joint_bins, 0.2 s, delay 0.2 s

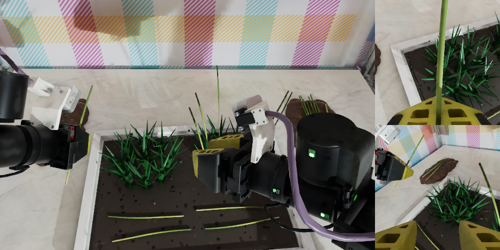R joints 43 61 33 13 -9 16, 253 -33 219, 59 76 -27, 70 -65 -30, 35. L joints -16 67 48 -25 10 -4, 320 186 166, 63 -35 -69, -33 -93 18, 2. Camera -30 -1 585, 68 -1 -73, -1 -100 0

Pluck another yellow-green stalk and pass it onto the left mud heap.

120 148 127 151 129 104 99 145 176 175 104 120 135 0
